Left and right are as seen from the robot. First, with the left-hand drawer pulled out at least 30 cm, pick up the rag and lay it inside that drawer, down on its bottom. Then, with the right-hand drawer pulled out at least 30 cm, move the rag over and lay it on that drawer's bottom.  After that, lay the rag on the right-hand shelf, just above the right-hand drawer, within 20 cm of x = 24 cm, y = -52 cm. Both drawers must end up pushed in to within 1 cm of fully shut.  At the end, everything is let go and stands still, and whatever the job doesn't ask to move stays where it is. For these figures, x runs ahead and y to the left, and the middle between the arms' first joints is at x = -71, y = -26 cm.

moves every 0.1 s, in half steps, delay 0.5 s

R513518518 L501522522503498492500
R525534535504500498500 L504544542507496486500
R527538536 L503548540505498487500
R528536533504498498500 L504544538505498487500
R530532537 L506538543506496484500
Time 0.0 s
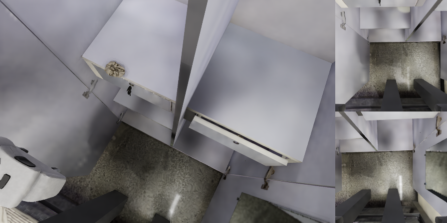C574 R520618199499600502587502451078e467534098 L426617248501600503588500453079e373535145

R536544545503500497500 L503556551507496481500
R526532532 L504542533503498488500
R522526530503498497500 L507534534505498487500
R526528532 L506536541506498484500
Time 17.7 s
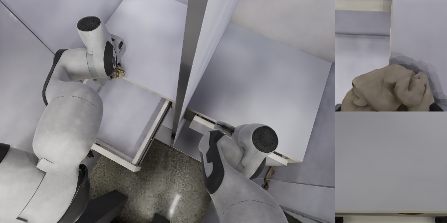C574 R570699276509598519589500455078e519578191 L442692347499600500542501591061e437595236

R499510498 L497482488
R499510498 L497486488
R499510498 L496488491
R499510498 L494486492
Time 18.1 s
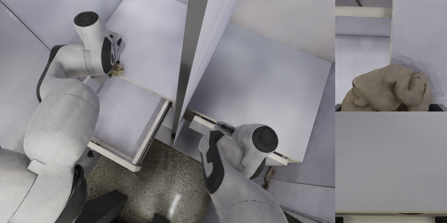C574 R570699276509598519589500455078e519578191 L441687346499600500542501591061e437591235

R499510498 L494484492
R499510498 L497492493
R499510498 L500496496
R499510498 L499500498
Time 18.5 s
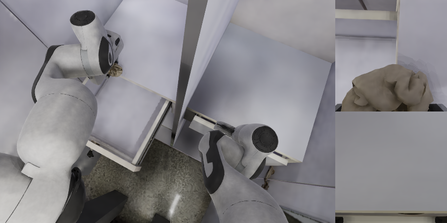C574 R570699276509598519589500455078e519578191 L441684345500600500542501591061e438588234

R499510498
R499510498
R499510498
R499510498
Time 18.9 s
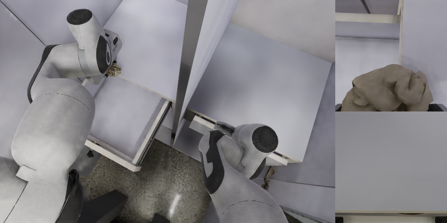C574 R570699276509598519589500455078e519578191 L440682344500600500542500591061e439585232

R499510498
R499510498 L508502470500514500490
R499510498 L517502442500526500490
R499510498 L517502446502518499490
R499510498 L514502450502518499490
R499510498 L512504449499524498490
R499510498 L514504443499522498490
R499510498 L518502439502522499490
R499510498 L518504437500526500490
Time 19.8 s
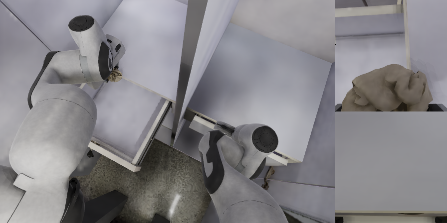C574 R570699276509598519589500455078e519578191 L443683335499600500553500585061e441581228

R499510498 L514502443500522500490
R499510498 L516502442500524500490
R499510498 L517508440500528500490
R499510498 L514508448500522500490
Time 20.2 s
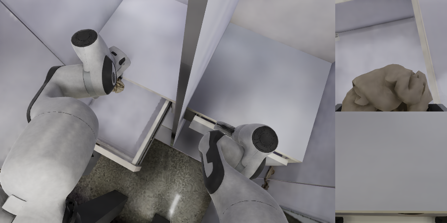C574 R570699276509598519589500455078e519578191 L445683326500600500565500576061e443575222

R499510498 L514520452502522499490e494478487
R499510498 L514534452499528498490e492486497
R499510498 L507528466499518498490
R499512498 L503538483
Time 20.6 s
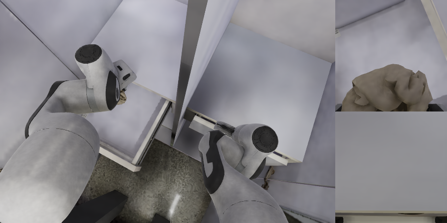C574 R570699276509598519589500455078e519578191 L449684314499600499578501562061e445569215

R499514498 L505552491
R499514498 L506576484
R499516498 L505578491
R499516498 L505570502
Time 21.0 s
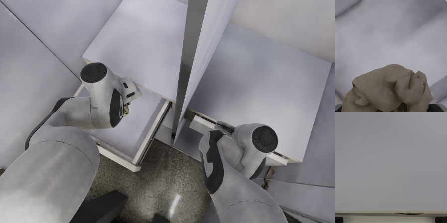C574 R570699276509598519589500455078e519578191 L452689303499600499588501547060e445566212

R499518498 L501570506
R498518496 L502546504
R497518493 L505546502
R494518487 L505554502
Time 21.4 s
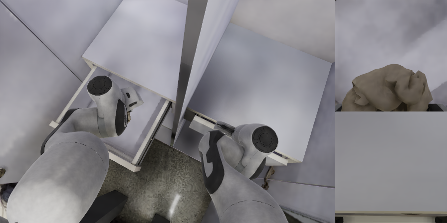C574 R570699276509598519589500455078e519578191 L452701299499600499589501546060e447571215

R493518485 L499566503
R485518472 L500566504e494548531
R479518459 L507556506e493540527
R470518439 L504550505
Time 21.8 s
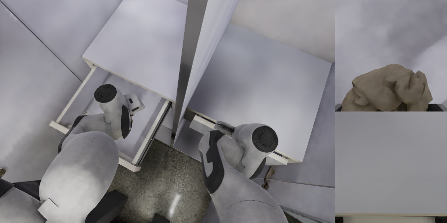C574 R570699277509598519589500455078e519578191 L452713299499600499589501546060e448580219

R464518431495500502500 L500546504
R461518423495500502500 L505524502
R460518421 L506512504
R469518437 L502508504
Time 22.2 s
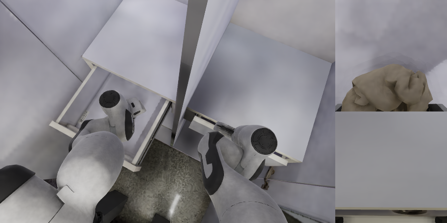C574 R569699275510598520589500455078e519577190 L452725299499600499589501546060e449588223

R469518435496500502500 L502506504502498499519
R467518432 L503506501502500499519
R459518420495500502500 L503504501501500497518
R472516443495498502500
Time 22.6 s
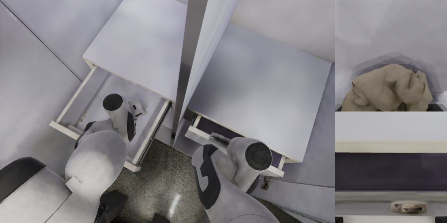C574 R564699263509598518589500454078e517570187 L452732299499600499589501546060e448594226

R473516446495498502500
R473516444
R460518421 L503500501
R469516435495498502500
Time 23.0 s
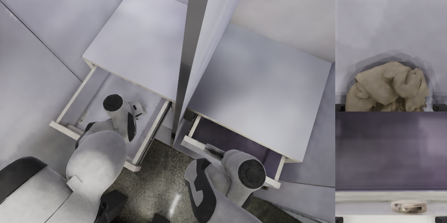C574 R557699251509598518588500453078e516564183 L452733299499600500589501546079e448595226

R472516443495498502500 L500494500
R472516443 L500488500
R463516422 L499482498
R469516437495500502500 L498488496
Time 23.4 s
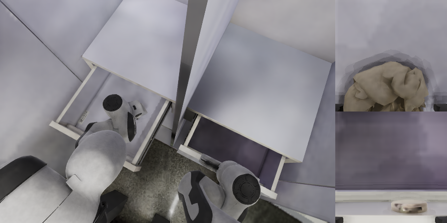C574 R553699243509598517589500454078e515560181 L452733299500600500589500546077e448595226

R473516444493498503500 L497468497
R473516446 L494446496
R470516439 L494442496
R468516433 L493440494
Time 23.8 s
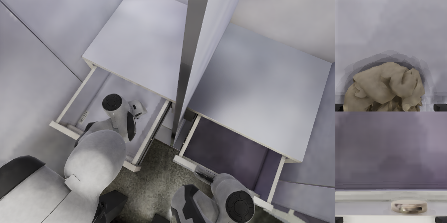C574 R548699233508598516589500454078e515557178 L452732300501600500589499546077e448593226

R474516444 L491442495
R480516456 L493440494
R480516456495500502500 L493436494
R481516458493500503500 L491438495
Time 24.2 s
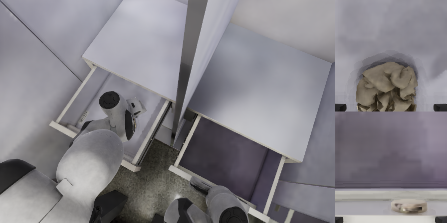C574 R543699223508599515589500454078e514554175 L452724300501600501589499546077e448587224

R484516465495500502500 L493444494
R488516473 L491440489
R492516477 L483440488
R493516479 L486446489e478454481
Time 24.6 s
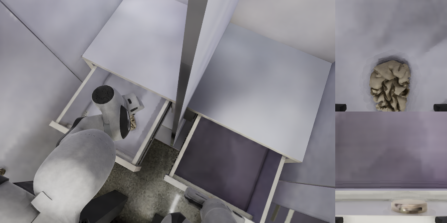C574 R538699214508599515589500454078e514552173 L451711300501600500589499546077e446576220

R494502481 L476452480500508500500e467448486
R495486485 L461462472499516498500
R485462500493494503500 L450470463501522493500
R478438519493490503500 L452478462502528490500
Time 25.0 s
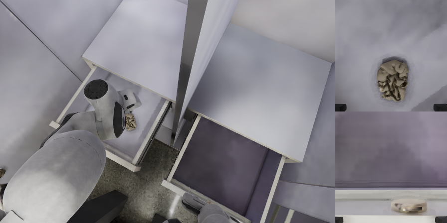C574 R536699211507599514589500454078e514551172 L449700299501600501589499546077e444569216

R478450519493492503500 L465494472503520492500
R473466523495490502500 L469502475502516495500
R470474531496484500500 L474502477502518495500
R460464547494482501500 L465504472501518493500
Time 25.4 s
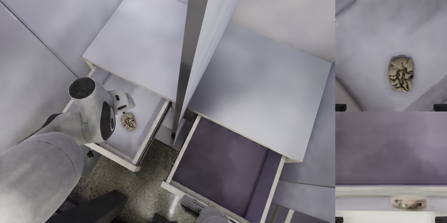C574 R535697209506599512589500455078e511548170 L443690294503600500593497537077e437558213

R455470551494484501500 L463502473501516493500
R458490548494482501500 L467500475501516493500
R460500551496482500500 L471502474502516495500
R476500530498490501500 L481502482501510497500
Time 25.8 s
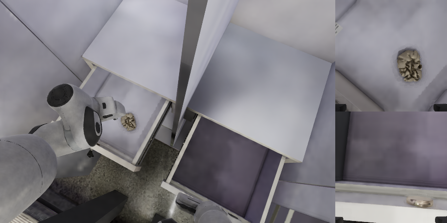C574 R530689214504600509593500463078e504542165 L437689289508600501597492524077e430552213

R475496533498490501500 L482502484501508497500
R468498536498484501500 L481502482500512496500
R451496557496480500500 L470502476500514496500
R470498536496490500500 L480498485500508496500
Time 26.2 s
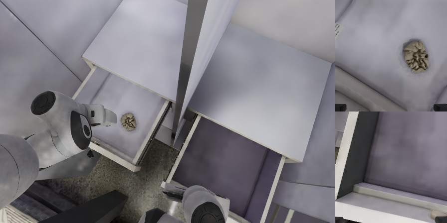C574 R520684225502600506597499476078e497540165 L429690284512599501599488511077e425549214

R479498531496490500500 L487500486501508497500
R473496538498484501500 L485502482500512496500
R451496557496480502500 L472502477500512496500
R467498535497488499500 L481498487500506496500
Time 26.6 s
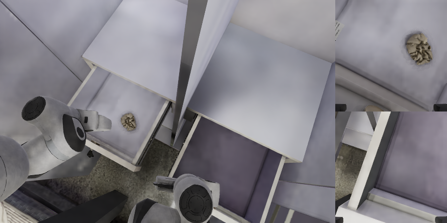C574 R513683233501600506599500487078e495541167 L425690281515599500599485502077e421548215

R476500530497490499500 L485500487501508497500
R472498539497484499500 L486504484501512497500
R451498557496480502500 L476502480500510496500
R468500536496488502500 L483500488500506496500
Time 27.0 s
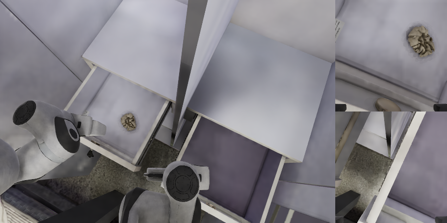C574 R504682243500600504600500499078e493543171 L420690277518598499598482493077e418546215

R476502530498490501500 L488498488501506497500
R469502538497486499500 L489502485501510497500
R447500557496482500500 L480502480501510497500
R467502535496490500500 L486500489500506496500
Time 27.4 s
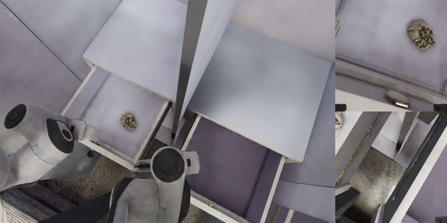C574 R497681252500600502599500511078e491545174 L416691274519598498597480487077e415545216

R476504530498494501500 L489500490501506497500
R470506536500492500500 L488502488501508497500
R444506556500488500500 L481502482501508497500
R465504534499494498500 L486500489
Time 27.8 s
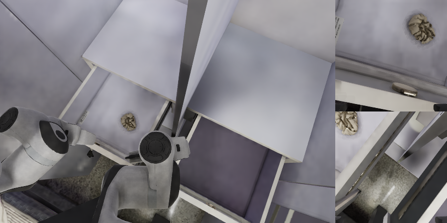C574 R491681259500600501598500519078e489547177 L414691272521598498596479481077e413545216

R475504531499494498500 L491498491498506496500
R470506536500492500500 L491500489498508496500
R445508553498490501500 L482500484498508496500
R465508534498494501500 L484500490
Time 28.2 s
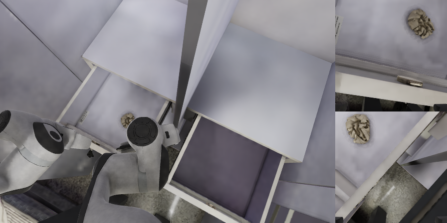C574 R482682268500600500596500527078e487551182 L410691270523597497594477475077e411544216

R473506532499494498500 L491500491501504497500
R468506536500490500500 L491500489501508497500
R444508552498488501500 L484502485501508497500
R464506532498494501500 L490500492
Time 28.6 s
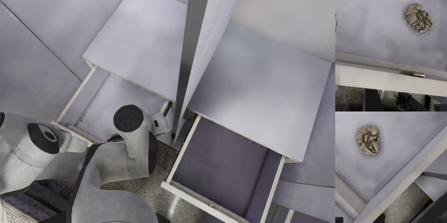C574 R476682274500600501595500532078e485555186 L408691268525597496593475471077e409543216

R475510531499492498500 L492500493499504498500
R468516536499490498500 L491500491499506498500e485496500
R447522553498488501500 L485500487499506498500e483496501
R457542541498492501500 L483498488501506497500
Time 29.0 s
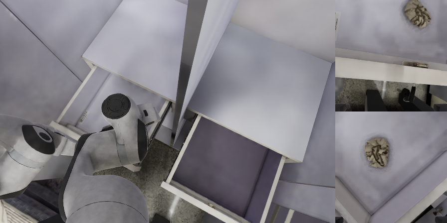C574 R465684284499600500592500538078e482561191 L405691266526596495590474466077e408543216

R481558526 L488500488501508497500
R490566516499498498500 L491502489499506498500
R488540512 L492500493
R493526508 L493500494499502498500
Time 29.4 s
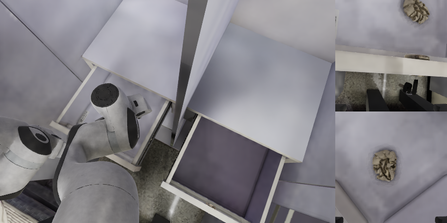C574 R458687291500600500590500544078e479568196 L403692264527596495589473463077e406542216

R501526502 L495500494
R504538500 L495500494499504498500
R498532501 L495500494
R498520501 L496498495
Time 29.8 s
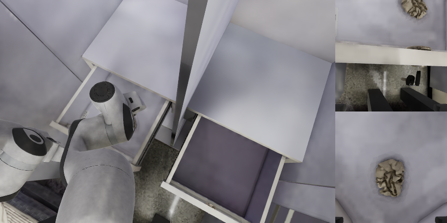C574 R455697295500600500589501546078e477578200 L401692263528596494587472459077e404542216

R501514502 L496498495
R501516502 L497498497
R501518502 L498500496499502498500
R498516501 L498500495
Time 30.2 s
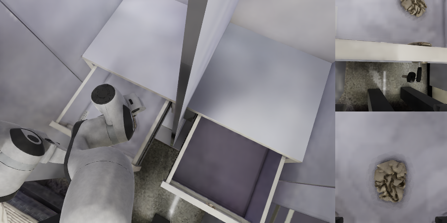C574 R454703295500600499589500546078e476583202 L400692262528596493586472457077e403542216

R498516501 L496500495
R500510500 L497500497
hold
hold
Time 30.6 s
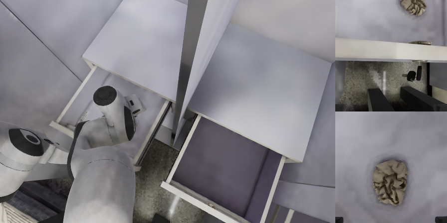C574 R454706295500600499589500546078e476585203 L400692261529596493586471457077e403542216

hold
hold
R493528510500496500500
R489554518500492500500
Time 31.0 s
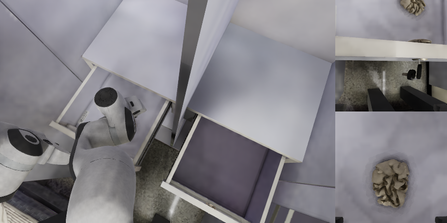C574 R454708295500600499589500546078e475588204 L399692261529595493585471457077e403542216

R487576524500492500500
R488574523500494500500
R494536516
R499534507
R501542502
R501554502
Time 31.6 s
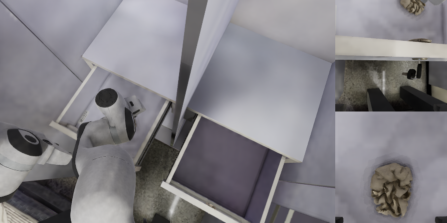C574 R452718297500600500587500550078e474595205 L399692261529595493585471457077e403542216

R499546503
R500520504
R499510503
R500508500500500500460
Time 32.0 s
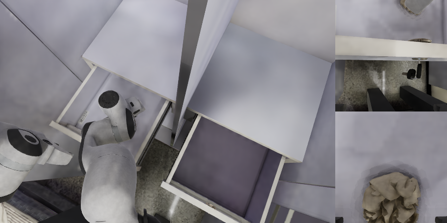C574 R452725299500600500586500551078e473605206 L399692261529595493585471457077e403542216

R500506500500500500460
R500502500500500500460
R500502500500500500460
R500500500500500500460
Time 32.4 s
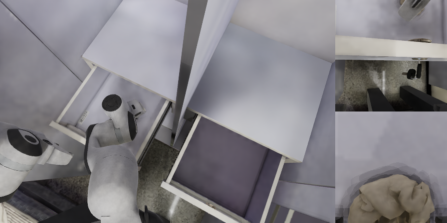C574 R452733300500600500586500551078e473613206 L399692261529595493585471457077e403542216

R500500500500500500460
R500484500
R500470500
R500444496
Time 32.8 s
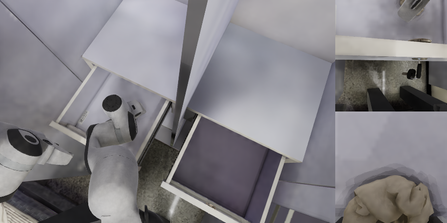C574 R452733300500600500586500551059e473613206 L399692261529595493585471457077e403542216

R501430488
R503414481
R500404480
R499400478
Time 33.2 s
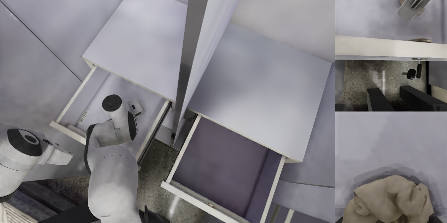C574 R452731300500600500586500551059e473610206 L399692261529595493585471457077e403542216

R500402480
R502404479
R500404480
R500444485
